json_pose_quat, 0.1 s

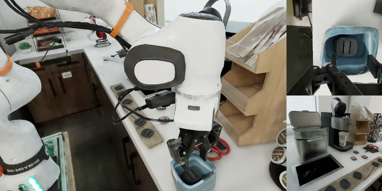R 426 -303 96, 1 -3 -100, 100 1 1, 52. Camera 206 -551 478, 32 81 -49, 91 -42 -9
{"arm": {"position": [0.426, -0.303, 0.096], "rotation": [0.014, 0.705, 0.710, -0.005], "gripper": 0.052}}

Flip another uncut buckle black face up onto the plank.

{"arm": {"position": [0.440, -0.255, 0.111], "rotation": [0.041, 0.718, 0.692, -0.057], "gripper": 0.084}}
